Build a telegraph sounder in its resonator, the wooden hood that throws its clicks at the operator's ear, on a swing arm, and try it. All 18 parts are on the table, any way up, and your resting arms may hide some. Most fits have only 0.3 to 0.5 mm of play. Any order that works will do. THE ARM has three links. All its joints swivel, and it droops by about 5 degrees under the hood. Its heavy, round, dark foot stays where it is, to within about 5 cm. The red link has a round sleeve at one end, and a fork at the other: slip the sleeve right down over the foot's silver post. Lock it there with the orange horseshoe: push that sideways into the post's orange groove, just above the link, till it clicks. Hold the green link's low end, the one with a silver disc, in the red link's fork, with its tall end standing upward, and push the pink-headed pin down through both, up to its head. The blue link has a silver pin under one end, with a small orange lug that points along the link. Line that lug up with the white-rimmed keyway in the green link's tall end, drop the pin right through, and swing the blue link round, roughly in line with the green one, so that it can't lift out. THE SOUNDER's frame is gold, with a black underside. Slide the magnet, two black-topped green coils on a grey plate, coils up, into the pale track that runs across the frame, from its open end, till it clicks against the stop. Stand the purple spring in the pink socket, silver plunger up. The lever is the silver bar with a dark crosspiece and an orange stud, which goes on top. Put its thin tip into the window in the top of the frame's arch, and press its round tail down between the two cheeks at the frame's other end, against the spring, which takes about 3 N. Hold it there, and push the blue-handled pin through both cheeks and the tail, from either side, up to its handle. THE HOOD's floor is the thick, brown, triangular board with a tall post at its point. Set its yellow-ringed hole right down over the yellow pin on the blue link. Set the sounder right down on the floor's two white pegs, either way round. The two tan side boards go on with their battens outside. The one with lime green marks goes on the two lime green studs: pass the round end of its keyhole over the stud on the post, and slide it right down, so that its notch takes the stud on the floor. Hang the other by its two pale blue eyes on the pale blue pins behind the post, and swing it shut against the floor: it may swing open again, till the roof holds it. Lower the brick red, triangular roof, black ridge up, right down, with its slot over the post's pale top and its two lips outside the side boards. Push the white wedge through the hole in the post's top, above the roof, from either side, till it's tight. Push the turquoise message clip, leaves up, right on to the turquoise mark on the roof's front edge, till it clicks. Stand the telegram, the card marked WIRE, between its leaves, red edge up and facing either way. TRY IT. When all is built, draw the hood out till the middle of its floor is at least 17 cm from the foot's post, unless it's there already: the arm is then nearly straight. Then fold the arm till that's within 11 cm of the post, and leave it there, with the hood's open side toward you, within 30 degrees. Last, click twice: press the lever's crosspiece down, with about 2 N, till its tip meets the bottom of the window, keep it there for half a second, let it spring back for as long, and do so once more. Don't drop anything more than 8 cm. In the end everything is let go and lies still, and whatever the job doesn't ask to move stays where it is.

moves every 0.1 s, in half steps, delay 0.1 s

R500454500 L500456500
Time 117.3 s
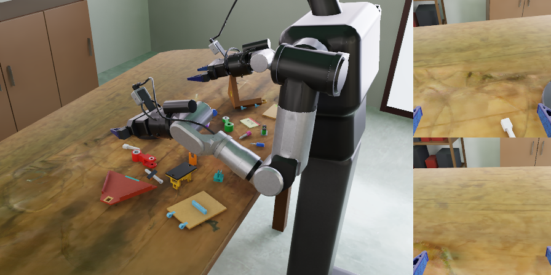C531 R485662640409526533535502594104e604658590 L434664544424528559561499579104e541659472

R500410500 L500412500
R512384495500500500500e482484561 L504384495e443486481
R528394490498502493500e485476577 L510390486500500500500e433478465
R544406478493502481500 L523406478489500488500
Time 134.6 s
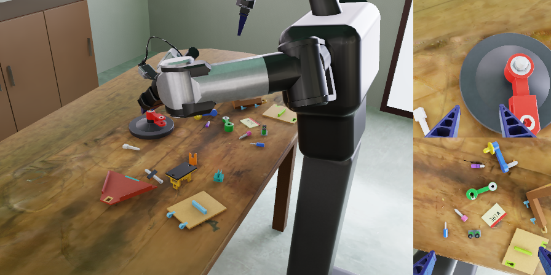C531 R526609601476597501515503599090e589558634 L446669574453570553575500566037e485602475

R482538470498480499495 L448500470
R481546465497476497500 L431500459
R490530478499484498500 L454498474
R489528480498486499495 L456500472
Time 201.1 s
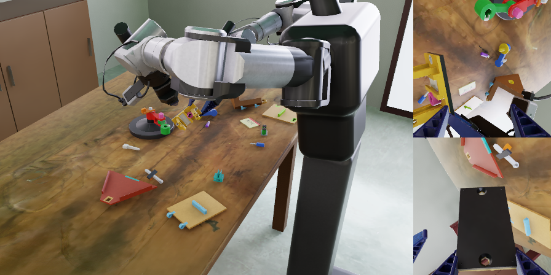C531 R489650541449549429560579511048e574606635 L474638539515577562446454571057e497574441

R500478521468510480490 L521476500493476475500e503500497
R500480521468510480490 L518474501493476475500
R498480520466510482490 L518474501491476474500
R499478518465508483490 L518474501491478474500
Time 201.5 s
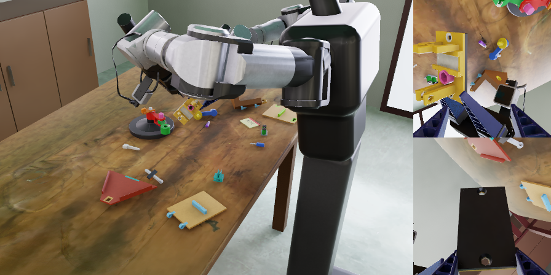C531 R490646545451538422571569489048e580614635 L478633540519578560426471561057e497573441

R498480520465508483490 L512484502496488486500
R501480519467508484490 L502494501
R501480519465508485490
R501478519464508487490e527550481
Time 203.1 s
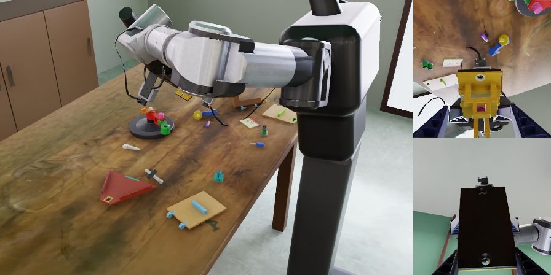C531 R491634556444487418578523442048e594640622 L480631540521578559422477558057e497572441

R500496500
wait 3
L502516509498502499500
L503528518
L506526516499502498500
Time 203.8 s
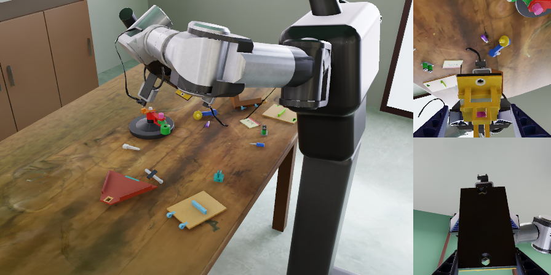C531 R491634556444487418578523442048e594640622 L480634542521578559422477558057e497573442

L505520512
L502518513498502499500
L505518512
L503514509
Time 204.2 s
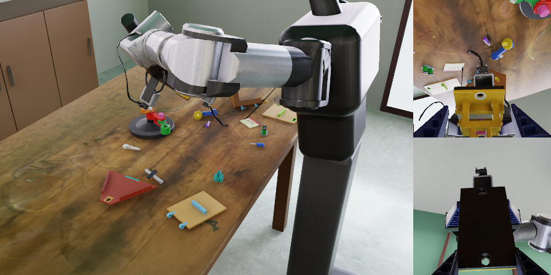C531 R491633556444487418578523442048e594640622 L481637544522579558422478559057e495574445

L504514507
L506514508
L506514508
L506512508
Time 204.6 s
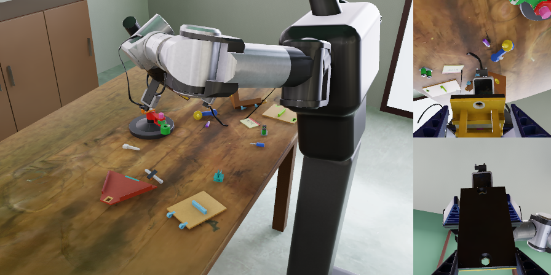C531 R491633556444487418578523442048e594640622 L481640546522579558422478559057e494575446

L503506503
hold
L502502501501502498460
L502502501501502498460
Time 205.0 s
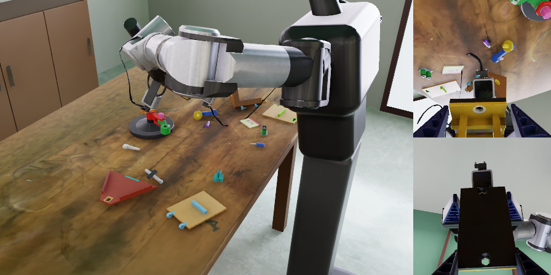C531 R491633556444487419578523442048e594640622 L482640546523578558423478560048e493575447

L502502501500500500460
L502500501500500500460
L502500501500500500460
hold
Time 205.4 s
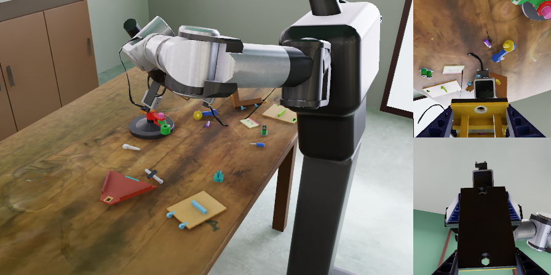C531 R491634556444487419578523442048e594640622 L482641546523578558423479559048e493575447

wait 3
R500500500
R498498501
R498498501500500500514
R498500499500500500510
R498500499500500500508
R499504502
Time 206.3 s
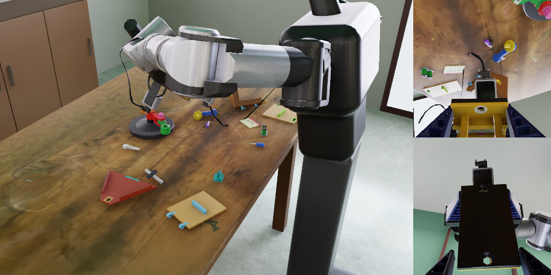C531 R491633556444486418578524443057e594640622 L482641546523578558423479560048e493575447

R499504504
R499504504
R511506520
R524510538
R530510546
R530510546
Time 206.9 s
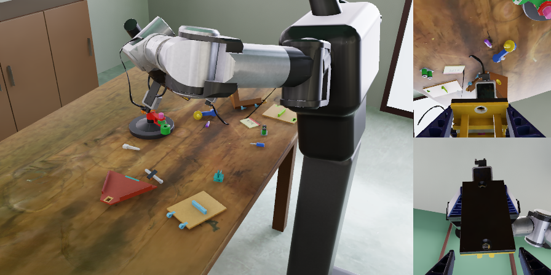C531 R495634561444486418578523443057e597639624 L482641546523578558423479560048e493575447

R517506528 L508528494490490497490
R503504511 L516556488483480495490
L520546489487488496490
L519546491487488496490
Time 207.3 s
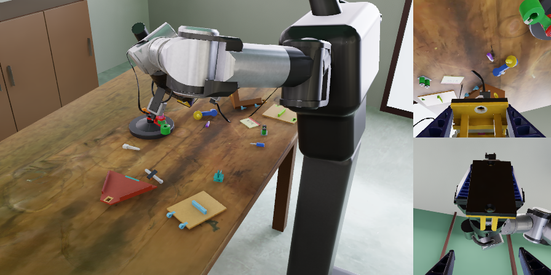C531 R497635565444487418578523442057e600638625 L484648544520583553417486554048e493575447

L519560491484480497490
L523548492487486496490
L521544492488486497490
L520558489484478499490
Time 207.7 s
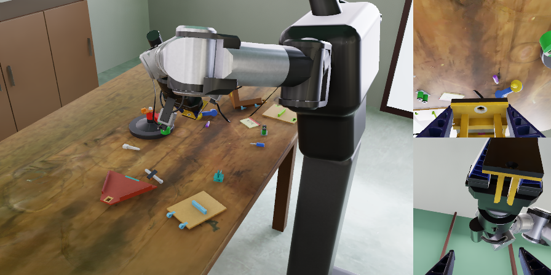C531 R497635565444487418578523442057e600638625 L486658543514587547410492542048e492576449

L524548488486486498490
L523544492490488497490
L517558491486478498490
L522548490488486498490
